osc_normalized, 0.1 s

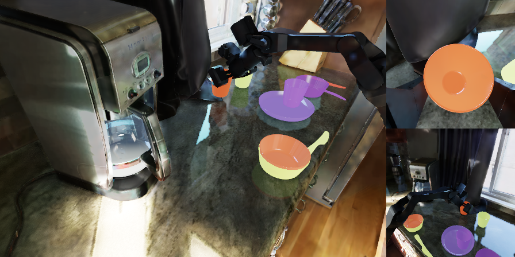R 606 -88 76, 68 -10 -72, -15 -99 0, 67. Camera 188 545 427, 52 -60 -60, -75 -66 2

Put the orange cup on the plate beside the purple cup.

[-0.078, -0.024, 0.024, 0.008, 0.009, -0.060, 0.38]
